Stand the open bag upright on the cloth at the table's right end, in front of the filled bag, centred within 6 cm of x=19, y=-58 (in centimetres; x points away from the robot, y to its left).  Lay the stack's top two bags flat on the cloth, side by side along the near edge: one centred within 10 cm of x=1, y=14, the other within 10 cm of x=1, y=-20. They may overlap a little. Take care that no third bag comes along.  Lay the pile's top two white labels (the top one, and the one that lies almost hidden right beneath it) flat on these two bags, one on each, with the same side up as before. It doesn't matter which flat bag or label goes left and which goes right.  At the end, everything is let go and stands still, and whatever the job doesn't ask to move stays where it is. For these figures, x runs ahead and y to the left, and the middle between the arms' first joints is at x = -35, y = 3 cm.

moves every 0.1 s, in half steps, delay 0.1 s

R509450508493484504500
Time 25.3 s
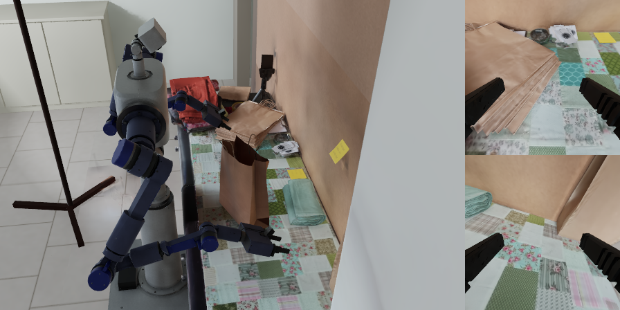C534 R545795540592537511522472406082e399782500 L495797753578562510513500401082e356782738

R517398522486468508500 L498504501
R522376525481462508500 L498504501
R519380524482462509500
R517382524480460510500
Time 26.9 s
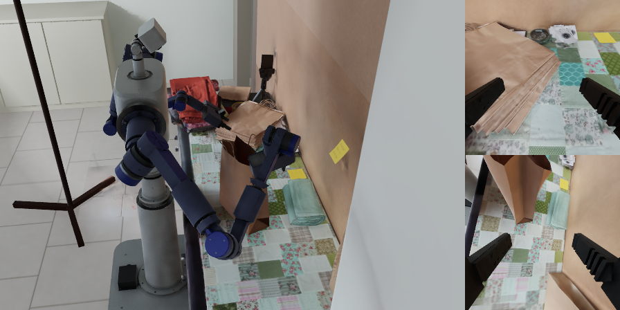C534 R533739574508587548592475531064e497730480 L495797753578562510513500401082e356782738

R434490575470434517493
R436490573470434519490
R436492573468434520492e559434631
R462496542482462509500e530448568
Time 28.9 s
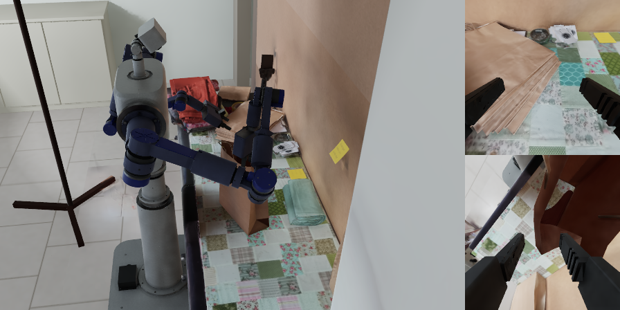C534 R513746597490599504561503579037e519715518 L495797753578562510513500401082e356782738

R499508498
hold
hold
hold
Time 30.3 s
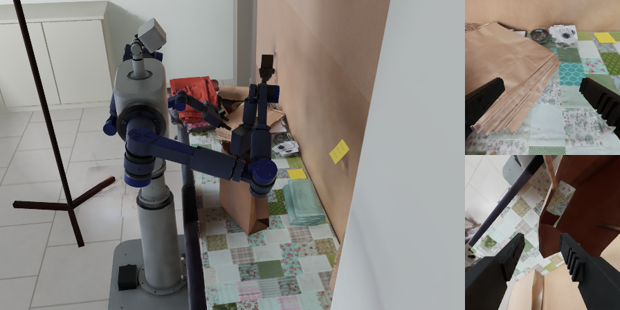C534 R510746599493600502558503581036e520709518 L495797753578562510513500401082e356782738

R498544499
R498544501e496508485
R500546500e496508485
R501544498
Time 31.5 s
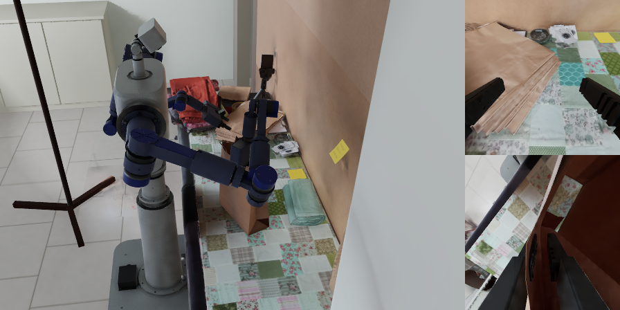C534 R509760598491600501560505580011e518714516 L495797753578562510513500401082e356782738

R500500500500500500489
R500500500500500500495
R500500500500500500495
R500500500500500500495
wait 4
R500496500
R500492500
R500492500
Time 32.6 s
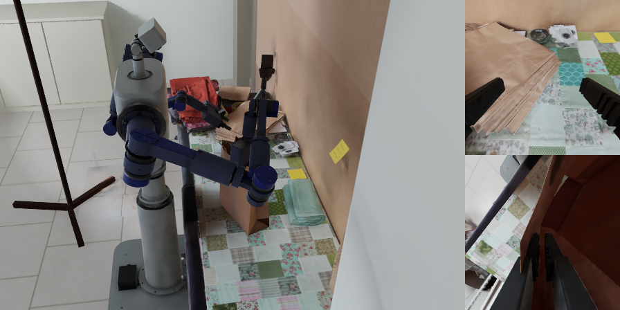C534 R509759599491600501560504580005e518714516 L495797753578562510513500401082e356782738

R500492500
R500490500
R501490502
R500492500
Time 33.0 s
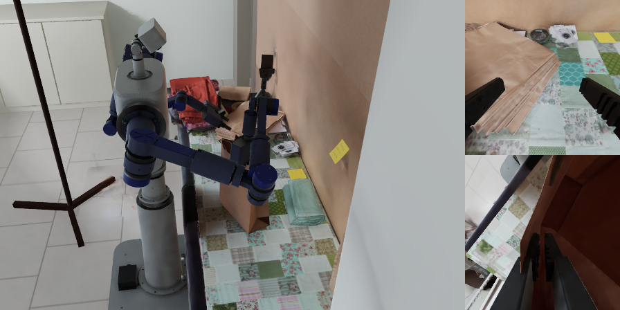C534 R510758598492600501559504580005e519713516 L495797753578562510513500401082e356782738

R500492500
R500494500
R500494500e501484496
R500492500e501482496
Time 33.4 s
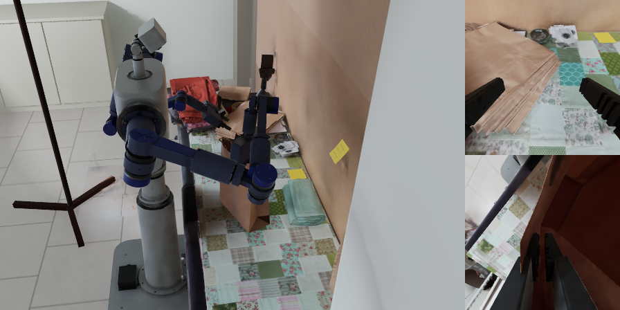C534 R510756598492600501559504580005e519712516 L495797753578562510513500401082e356782738

R500490500
R500492500
R500492500
R500492500
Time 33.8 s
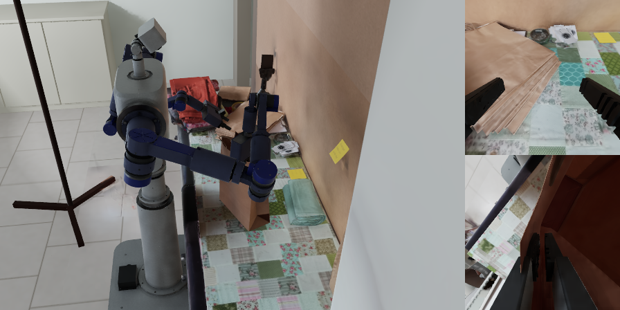C534 R510754599492600501559504581005e519710516 L495797753578562510513500401082e356782738

R500490500
R500490500
R500494500
hold
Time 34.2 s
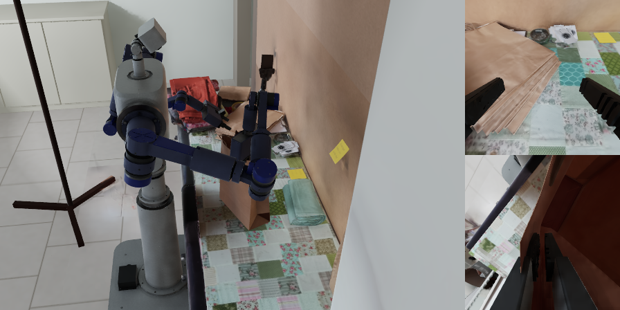C534 R510753598492600501559504580005e519708516 L495797753578562510513500401082e356782738

Re501490496
Re501490496
hold
hold
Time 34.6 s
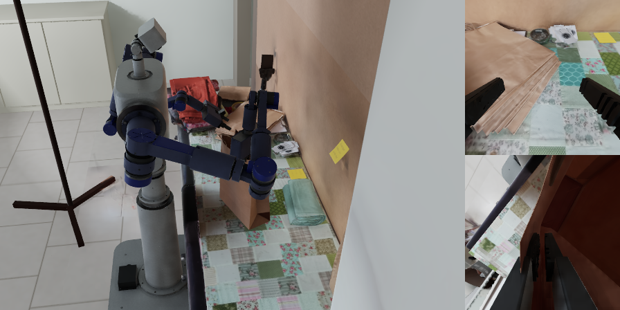C534 R510752599492600501559504581005e519707515 L495797753578562510513500401082e356782738

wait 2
R527500448500510500495
R555500396500520500495
R566500375499524498495
R564500375500524500495
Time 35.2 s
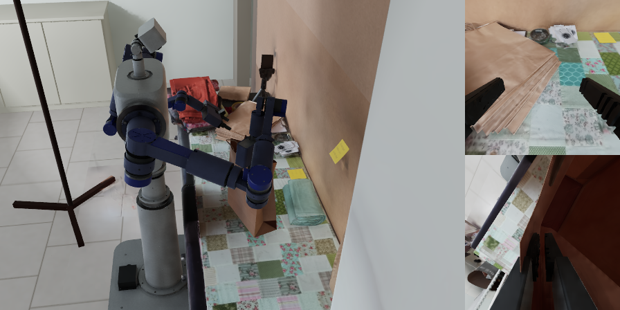C534 R517752585492600502567504574005e515707502 L495797753578562510513500401082e356782738

R564500377500524500495
R564500377500524500495
R562500376500522500495e442506417
R560500376500522500495e443508427
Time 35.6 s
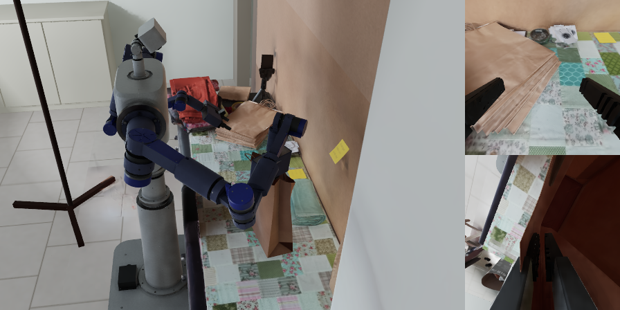C534 R530752559493600503578504563005e504705481 L495797753578562510513500401082e356782738

R555502376500520500495
R553502376500518500495
R550502377500516500495
R548502380500516500495
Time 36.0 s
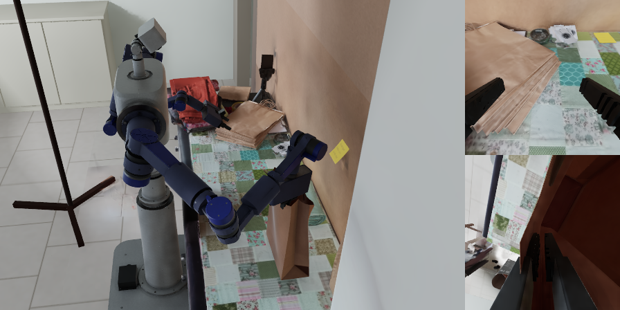C534 R542752533493600504585504552005e493705468 L495797753578562510513500401082e356782738

R548502380500516500495
R546502378500516500495
R543504383500516500495e476506482
R542504388500514500495e486510487
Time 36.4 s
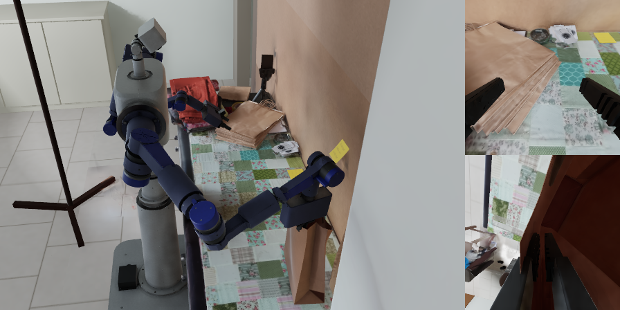C534 R552753508494600505590504542005e486703461 L495797753578562510513500401082e356782738

R532512418500510500496
R523518443500508500496
R511526472
R502532491
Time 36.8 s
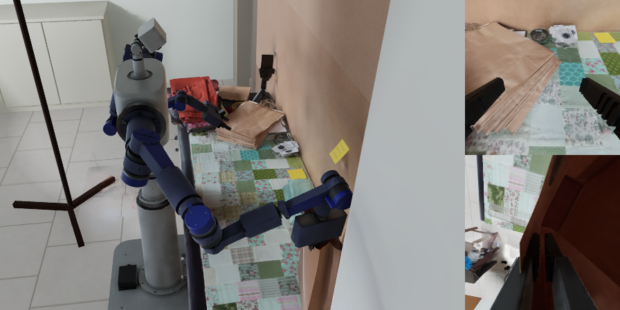C534 R558756492494600505593504536005e484705460 L495797753578562510513500401082e356782738

R500520500
R500504500
hold
hold
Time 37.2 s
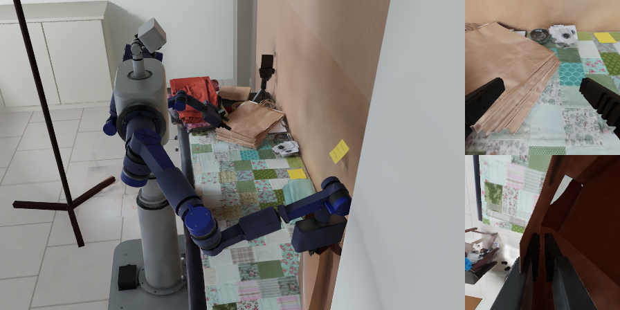C534 R558759491493600505593504536005e483706459 L495797753578562510513500401082e356782738

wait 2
R500500500500500500530
R500500500499500498530
R500500500500500500520
hold
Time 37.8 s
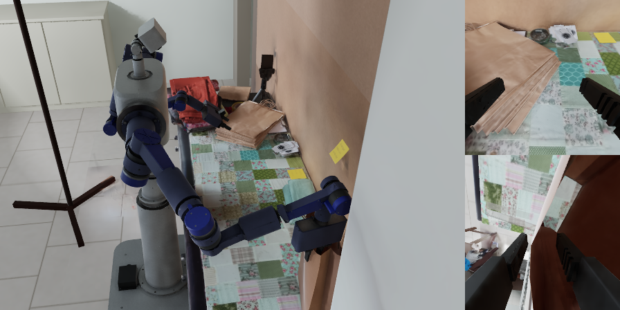C534 R559759491494600505593504536032e483705459 L495797753578562510513500401082e356782738

hold
hold
hold
R500464500
R500430500
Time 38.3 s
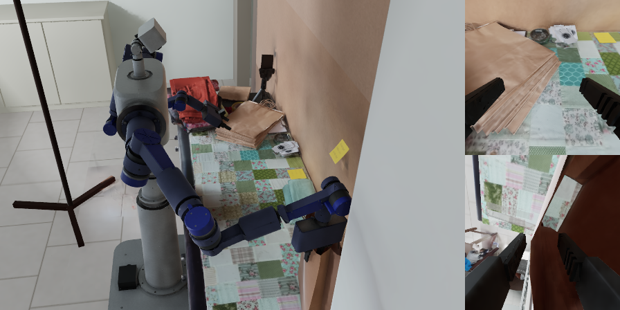C534 R558758491494600505593504536034e483705459 L495797753578562510513500401082e356782738

R485422504
R467428510
R436442517
R409452522
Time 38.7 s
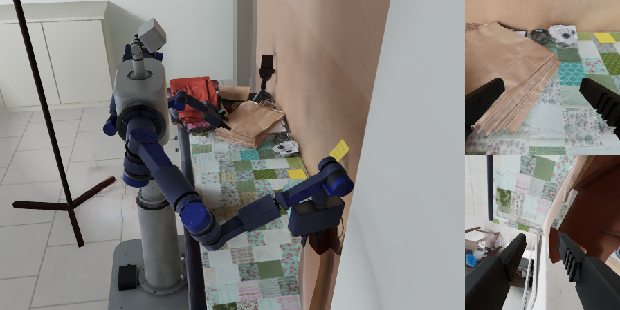C534 R553743493494600506593504536034e482701458 L495797753578562510513500401082e356782738

R396458522
R394460523
R439478512
R485494500
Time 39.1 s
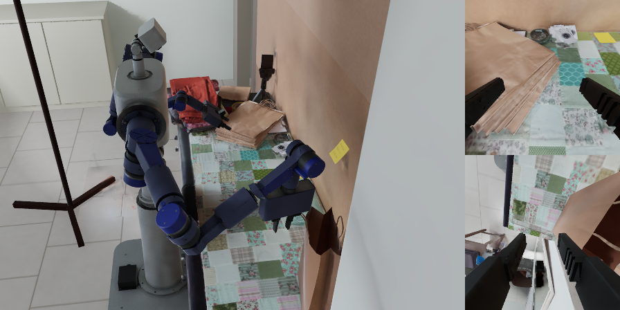C534 R533734498494600505593504536034e472697452 L495797753578562510513500401082e356782738

hold
hold
L522506498511526518460
L543514496520552534460
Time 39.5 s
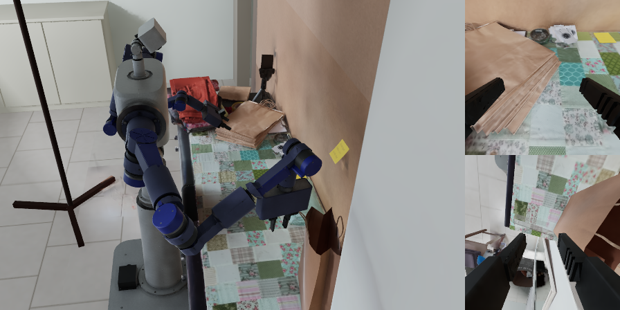C534 R532734498494600505593504536034e470696451 L496798752576564508509501400075e360782742

L555506503525560536461
L555506503526560538478
L555504503526560538490
L556504505525560536500
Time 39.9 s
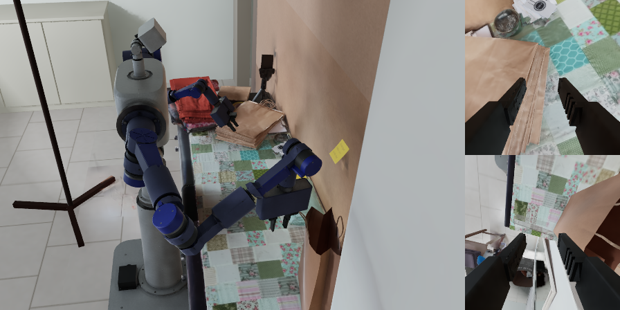C534 R532734498494600505593504536034e470696451 L505802751554584492463515408033e391782774

L555504503523560537500
L555504503523558537500
L554508501523554535492
L551514502522552533492
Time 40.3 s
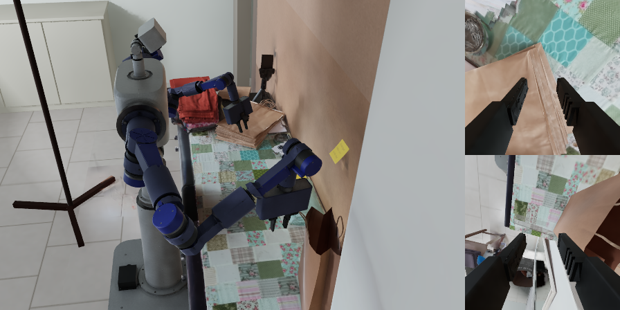C534 R532734498494600505593504536034e470696451 L515805752523597491423512437029e424773784

L544526502519544528473
L539536505516538525476
L521522502508522514488
L508500500
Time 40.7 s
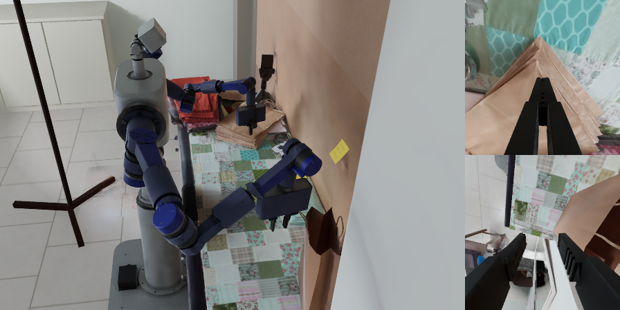C534 R532734498494600505593504536034e470696451 L523811753502600500406501465000e444766782

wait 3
L498504501
L498506501
L498506501
L496506501
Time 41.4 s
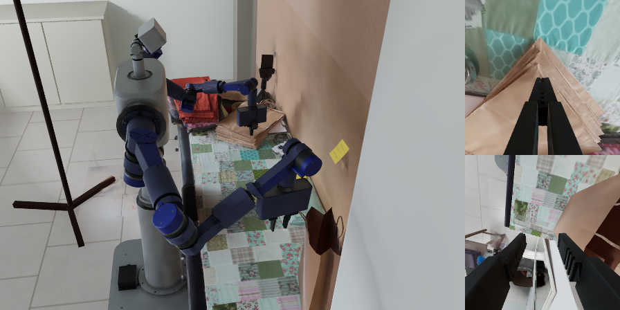C534 R532734498494600505593504536034e470696451 L523812752500600500406500466000e446765781

L496506501
L496506501
L498504501
L498506501
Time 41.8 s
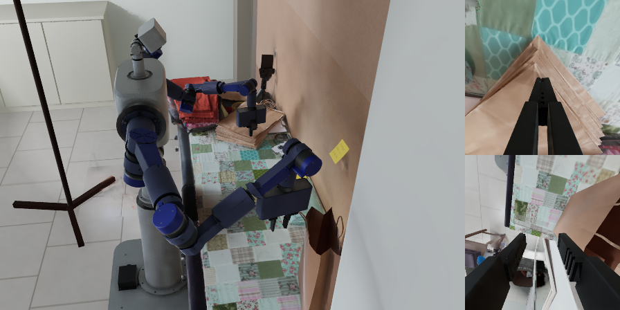C534 R532734498494600505593504536034e470696451 L523813753500600500406500466000e445766781

L500506500
L500504500
L500504500
L500506500
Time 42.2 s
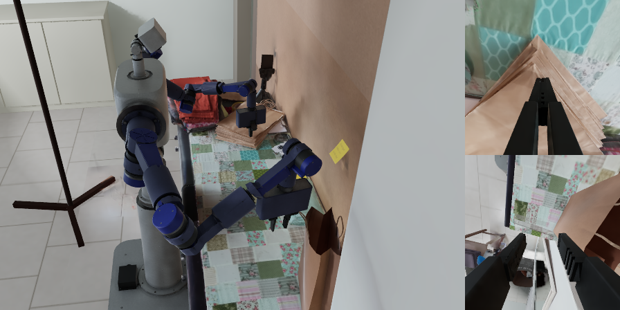C534 R532734498494600505593504536034e470696451 L523814752501600500406501466000e444766781

L500506500
L500500500
L500500500
L500500500
L500496500
hold
L500490500
L500480500
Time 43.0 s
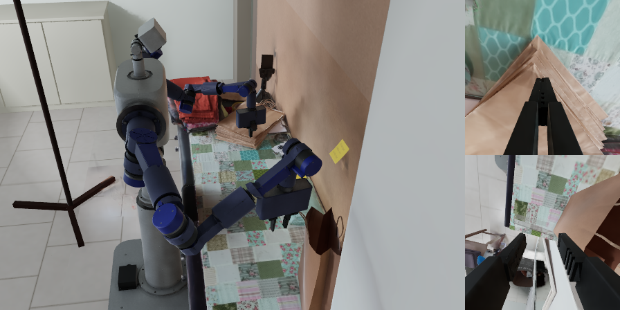C534 R532734498494600505593504536034e470696451 L523814752501600500406501466000e444766781

L485486492500508500500
L470496482500516500500
L465504479500518500500
L464504477500518500500
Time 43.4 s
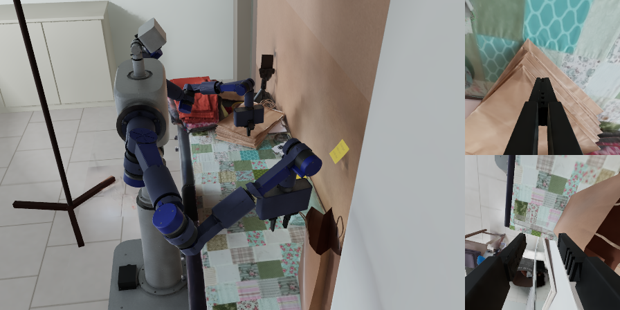C534 R532734498494600505593504536034e470696451 L519812750501600500404501473000e443766782

L484506488500510500500
L504508499
L512510505
L513510502
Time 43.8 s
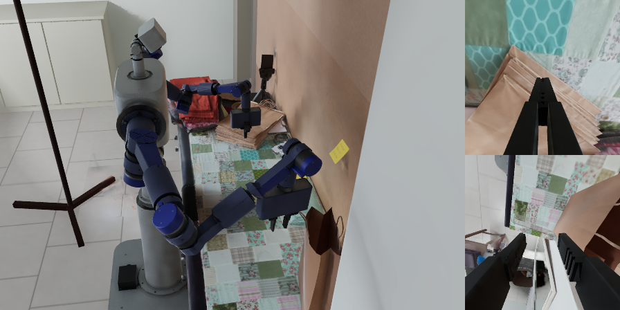C534 R532734498494600505593504536034e470696451 L516813749501600500402501479000e441767782

L508504500
hold
hold
hold
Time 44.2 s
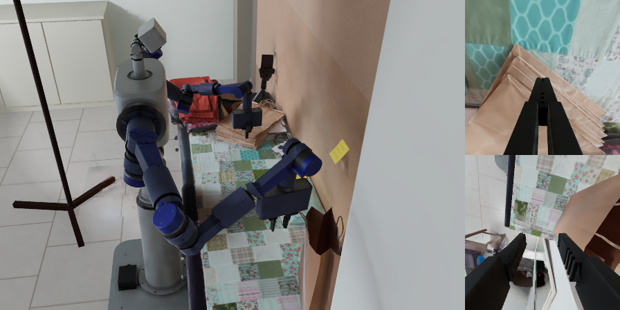C534 R532734498494600505593504536034e470696451 L517814749501600500402501479000e441767782

L500500500500500500540
L500500500500500500540
L500500500500500500540
L500500500500500500540
L500500500500500500538
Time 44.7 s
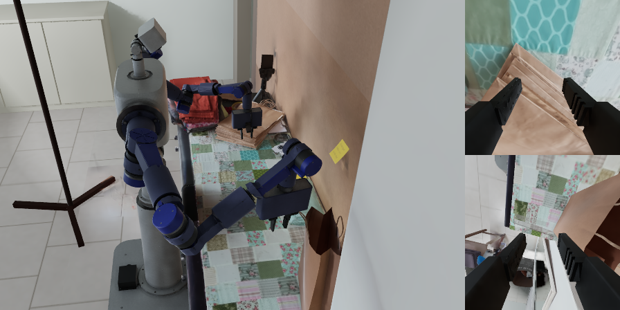C534 R532734498494600505593504536034e470696451 L517814749501600500402501479052e441767782

L500500500500500500522
L500500500500500500506
hold
hold
